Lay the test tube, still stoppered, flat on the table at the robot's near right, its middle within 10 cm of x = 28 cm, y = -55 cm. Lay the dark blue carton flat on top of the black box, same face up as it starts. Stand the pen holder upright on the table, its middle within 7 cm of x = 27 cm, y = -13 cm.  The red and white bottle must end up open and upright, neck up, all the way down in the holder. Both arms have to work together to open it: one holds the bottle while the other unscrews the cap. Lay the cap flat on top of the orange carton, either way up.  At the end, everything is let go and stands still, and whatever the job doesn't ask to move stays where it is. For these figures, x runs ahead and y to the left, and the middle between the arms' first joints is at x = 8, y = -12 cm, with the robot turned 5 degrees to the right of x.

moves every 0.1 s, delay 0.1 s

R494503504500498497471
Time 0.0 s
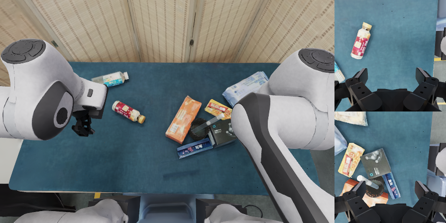C567 R560650297499600495495495400085e553561182 L434646304497600500491500400085e428562185

R487507508500496494471
R478512514501493488475
R470517519501491484483
R465522522501490482492
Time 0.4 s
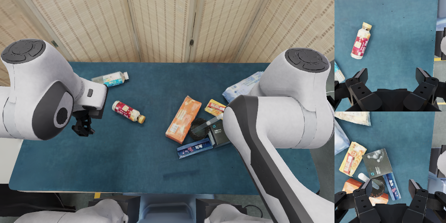C567 R556651299507600497500497400056e552560184 L434646304497600500491500400085e428562185

R463524524501490482500
R464525525502490482500
R466525527502490482500
R467527528502490483500
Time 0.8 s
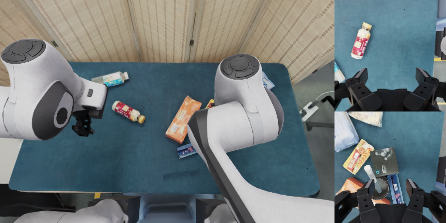C567 R545656305526597502511499401056e549558191 L434646304497600500491500400085e428562185

R468529528502490483500
R477523521501493489500
R483526520501495491500
R489526519502496492500
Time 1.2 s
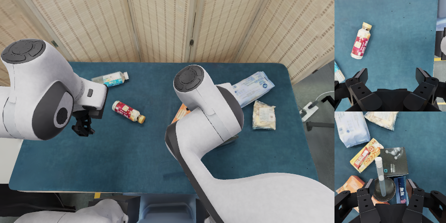C567 R537663311540591508521499402056e546555202 L434646304497600500491500400085e428562185

R492526518502496492500
R494521514501498495500
R497520511
R501517510501500499500
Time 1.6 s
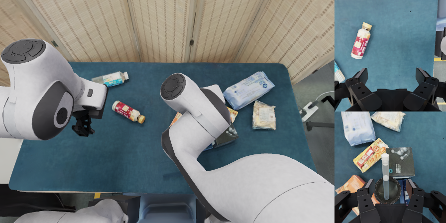C567 R536668313544589510524499403056e545554208 L434646304497600500491500400085e428562185

R503516509
R503516508
R502516506500500499500
R502516505
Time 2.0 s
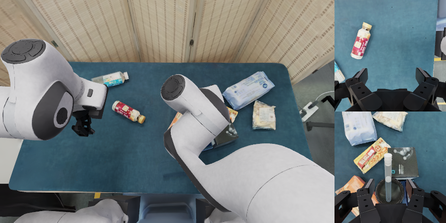C567 R537671315545589511524499403056e545554212 L434646304497600500491500400085e428562185

R502516504501500499500
R502514504
R501512503
R501510502
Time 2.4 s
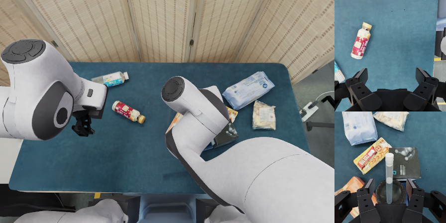C567 R537674316546588511525499403056e545554215 L434646304497600500491500400085e428562185

R501508501
R500507501
R500506501
R500506501
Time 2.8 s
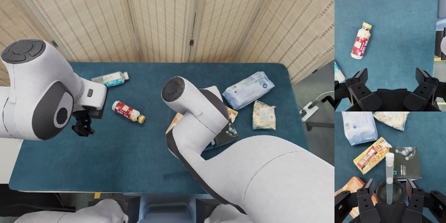C567 R537674316546588511525500403056e545554215 L434646304497600500491500400085e428562185

R501506500
R501505500
R501503500
hold
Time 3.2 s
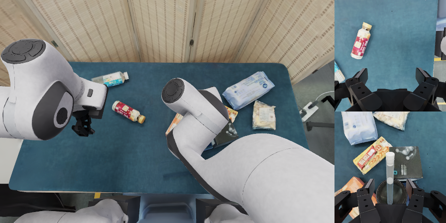C567 R538676316546588511524500403056e545554216 L434646304497600500491500400085e428562185

hold
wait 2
R504507501
R508515502
R511522502
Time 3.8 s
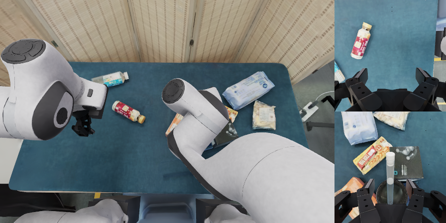C567 R538677317546588512525501403056e545554218 L434646304497600500491500400085e428562185

R512526502
R511525502
R507518502
R505514502
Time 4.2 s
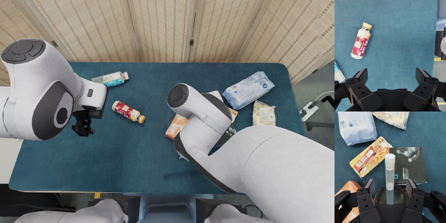C567 R542683317546588512525500403056e546554222 L434646304497600500491500400085e428562185

R504511502
R505510502
R505510502
R506510502
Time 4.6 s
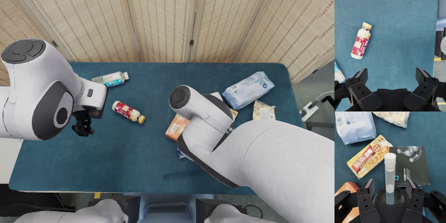C567 R543686318546588512525500403056e546554226 L434646304497600500491500400085e428562185

R506511501
R505510501
R504507501
R503504501
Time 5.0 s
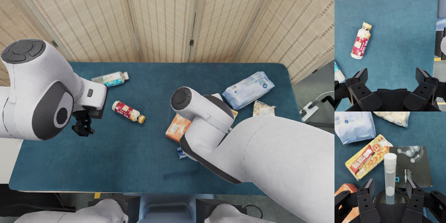C567 R544689318546588512525500403056e547555228 L434646304497600500491500400085e428562185

R503502501
R502501501
R502501501
R502501501
R502501501
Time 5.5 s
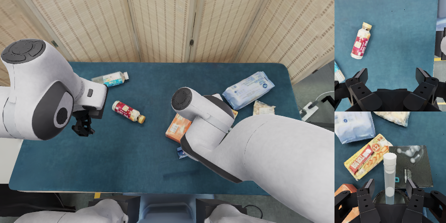C567 R544689318546588512525500403056e547555229 L434646304497600500491500400085e428562185

hold
hold
hold
hold
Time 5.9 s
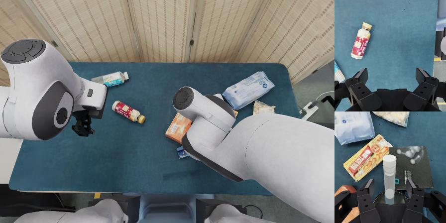C567 R545689318546588511524500403056e547555229 L434646304497600500491500400085e428562185

R498499500
R498499500
R498499500500499499460
R499498500499499499460
R500498500499500499460
R501498500499500499460
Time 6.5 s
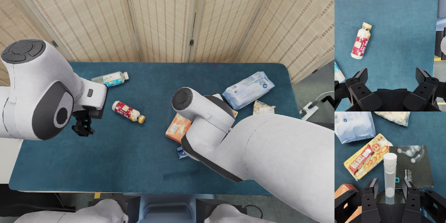C567 R544689318546588512525500403035e547555229 L434646304497600500491500400085e428562185

R501498500499500499465
R501498500499500499473
R504486500499500499482
R507473501499500499482
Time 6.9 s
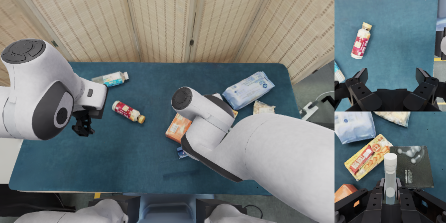C567 R544689318546588511525500403018e547555228 L434646304497600500491500400085e428562185

R510455502500500500482
R513439502
R515428501
R515424499
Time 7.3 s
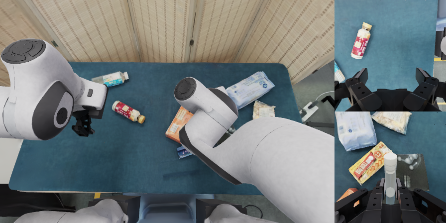C567 R548677321546588510524498403018e547554221 L434646304497600500491500400085e428562185

R511444497
R506466495
R502486493
R500498493
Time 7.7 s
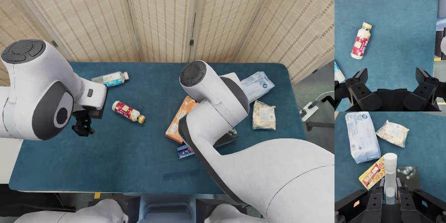C567 R550662321547587512524500403018e546554210 L434646304497600500491500400085e428562185

R500501493
R500501494
R501499496
R501498497
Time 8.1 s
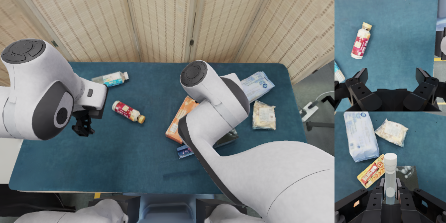C567 R550663320546588511525499403018e546554209 L434646304497600500491500400085e428562185

R501497499
R501498499
hold
hold
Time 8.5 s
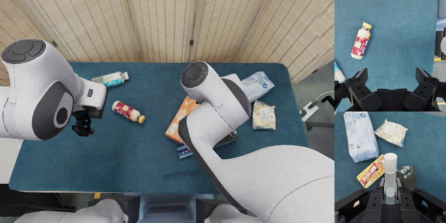C567 R550662319546588511525499403018e546554208 L434646304497600500491500400085e428562185

hold
R499501501
R499501502
R499501502
R499501502
R499501502
R505505497499500503490
R512509493498500506490
R522514486497500511490
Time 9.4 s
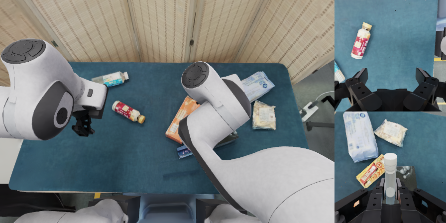C567 R551663319545589510525499403018e546554207 L434646304497600500491500400085e428562185

R531517480497500514490
R535518475497499515490
R536518473498499516490
R534518472498499516490
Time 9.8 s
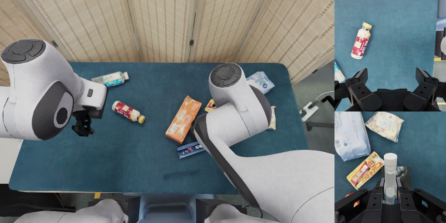C567 R562670312529596505524498403018e550555204 L434646304497600500491500400085e428562185

R533518472498499516490
R532518472498499516490
R532518473498499516490
R532518474497499517490
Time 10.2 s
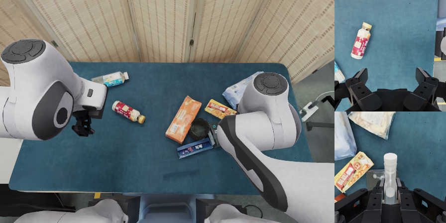C567 R572675305514599501524498403018e553555201 L434646304497600500491500400085e428562185

R532518475497499517490
R533519476497499516490
R533520476497500516490
R534522475496500516490
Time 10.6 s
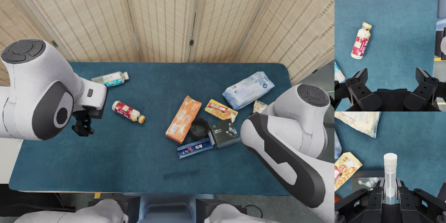C567 R583681297494600499525501403018e559555200 L434646304497600500491500400085e428562185

R536523475495500516490
R537525475494499515490
R537526477494499514490
R537530480493499513490
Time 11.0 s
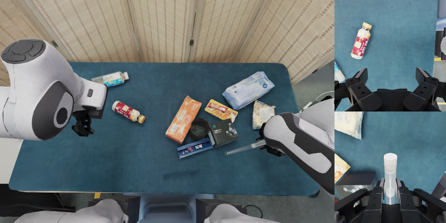C567 R590687289480598497525503403018e562555205 L434646304497600500491500400085e428562185

R536533481493499512490
R534538483493499511490
R531542485493499509490
R526543489493498507490
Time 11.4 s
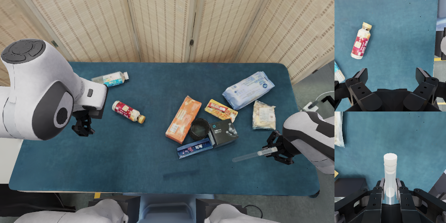C567 R599697283466594495523504403018e567555220 L434646304497600500491500400085e428562185

R521542492494498504490
R518538495494497503490
R514528498495497501490
R512524500496498500490
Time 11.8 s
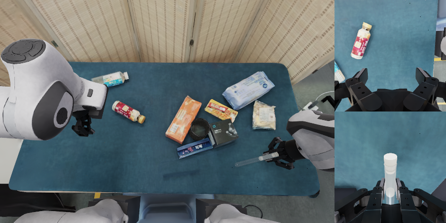C567 R603706280462592492524501403018e569557234 L434646304497600500491500400085e428562185

R509521501497498499490
R507519502
R506518502
R505517502
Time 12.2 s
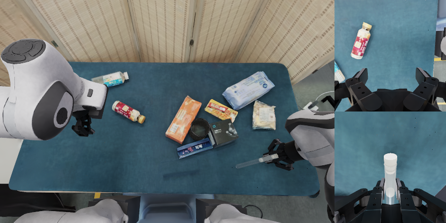C567 R604710280462592491524501403018e570558241 L434646304497600500491500400085e428562185

R504517502
R504517502
R504516502
R504513502
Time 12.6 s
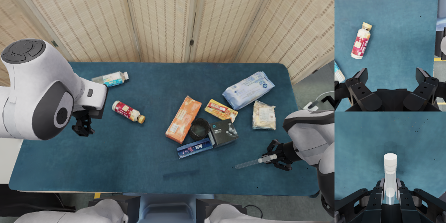C567 R604713280463592491525500403018e570560244 L434646304497600500491500400085e428562185

R504510502
R504508502
R504507502
R503506501
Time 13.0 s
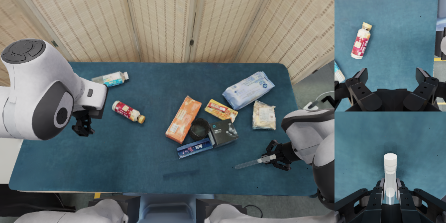C567 R605714280463592490525500403018e570561247 L434646304497600500491500400085e428562185

R503504500
R502502500
hold
hold
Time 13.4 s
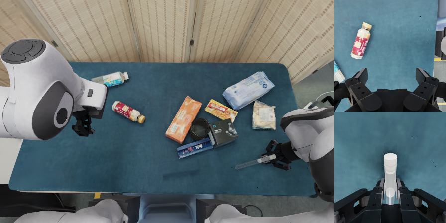C567 R606716280463592489526499403018e571562249 L434646304497600500491500400085e428562185

hold
R499498500
R498498500
R498498500
R498498500
R498498500
R498498500
R498498500501501501540
R498498500501501501540
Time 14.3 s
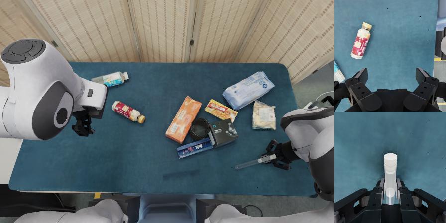C567 R606716281463592489526499403023e571562248 L434646304497600500491500400085e428562185

R498490500501500501540
R498482499500500501540
R497465498500500501533
R497450497499501500525
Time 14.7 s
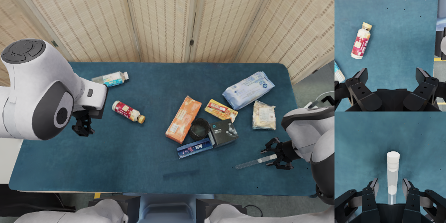C567 R606713282463592489527500404051e570560244 L434646304497600500491500400085e428562185

R491439500500502499517
R483434504501502498509
R470440509501502497500
R461449513501502496500
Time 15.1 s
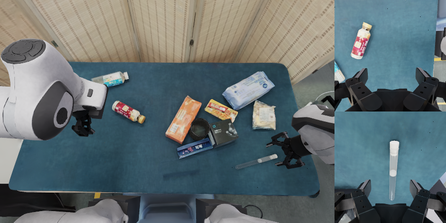C567 R605696284464593490527500404068e568556227 L434646304497600500491500400085e428562185

R454465516501502495500
R451477517500501494500
R463489510499501495500
R466497510499501494500
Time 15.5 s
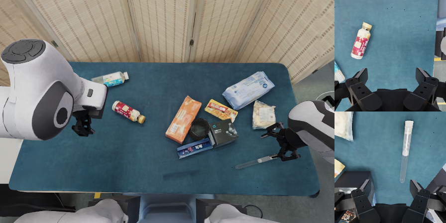C567 R592686290467594493527502404068e565554212 L434646304497600500491500400085e428562185

R468502513499501493500
R464504517499502492500
R460505520500501491500
R458504521500501492500
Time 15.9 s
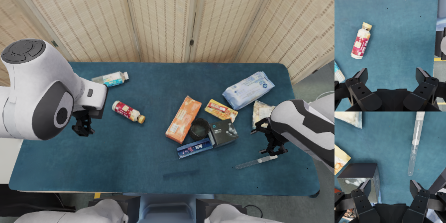C567 R582685295472596493527501404068e563554210 L434646304497600500491500400085e428562185

R458504521501502492500
R459504521501502493500
R458504522501503493500
R458504522501503493500
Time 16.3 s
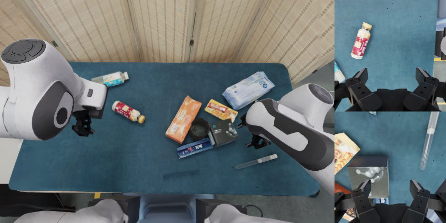C567 R570685301480598494528500404068e561554211 L434646304497600500491500400085e428562185

R458505523501503493500
R458507523501503493500
R458508524501503494500
R459509525500502494500
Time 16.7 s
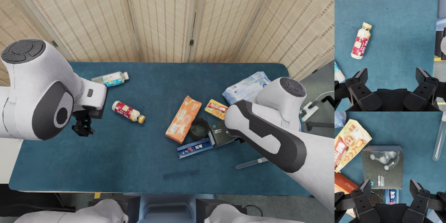C567 R558685307486599497527501404068e559554213 L434646304497600500491500400085e428562185

R459508527500502494500
R459508529500502493500
R458508530500503493500
R470509523500502494500
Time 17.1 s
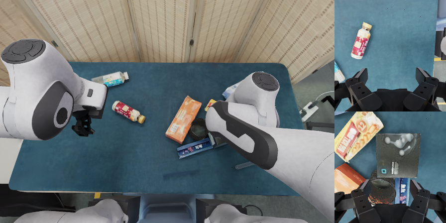C567 R546685313491600498527501404068e556553218 L434646304497600500491500400085e428562185

R474509522500502494500
R478509520500502494500
R478508520500502494500
R482507517500502495500
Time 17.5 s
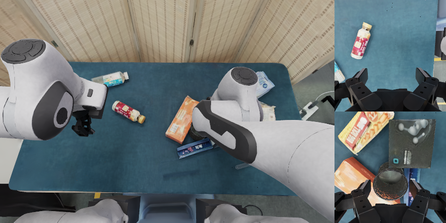C567 R538685317495600499527500404068e554554223 L434646304497600500491500400085e428562185

R483507516500501496500
R486507514500501496500
R487507513500502496500
R487507512500502496500
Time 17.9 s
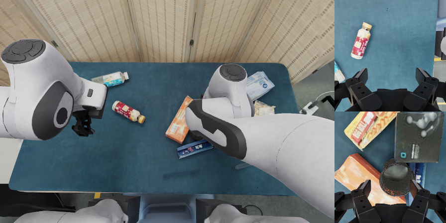C567 R534686320497600499527500404068e553554226 L434646304497600500491500400085e428562185

R487507512500502497500
R488507511500501497500
R488507511500501497500
R489507511500501497500
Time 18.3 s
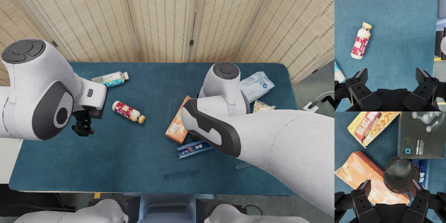C567 R531686321498600499527500404068e552554228 L434646304497600500491500400085e428562185

R491507509500501497500
R494507508500502497500
R496506507500502497500
R497506506
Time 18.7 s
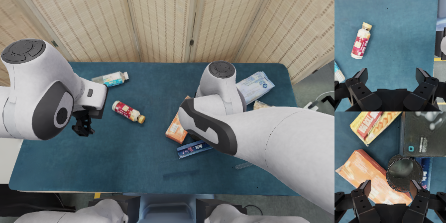C567 R530686322499600499527500404068e551554229 L434646304497600500491500400085e428562185

R497506505
R497506505
R496506505
R497504504
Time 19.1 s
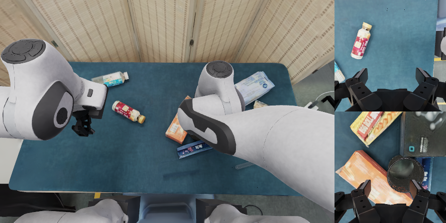C567 R530687323500600499526499403068e551555230 L434646304497600500491500400085e428562185

R499503503
hold
R502499500
R502498500
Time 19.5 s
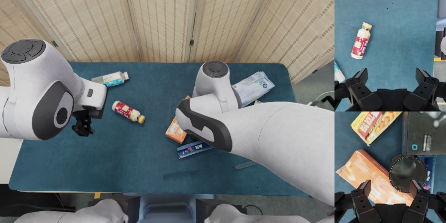C567 R529688324501600499525499403068e551555232 L434646304497600500491500400085e428562185

R502498499
R502498499
R501498499
R500498498
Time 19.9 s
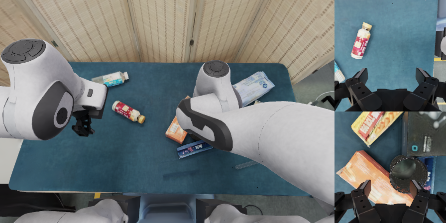C567 R529688324501600499525499403068e551555232 L434646304497600500491500400085e428562185

R500498498
R500498498
R500498498
R501498498
R501499498
R501500498
R501511497500499500466
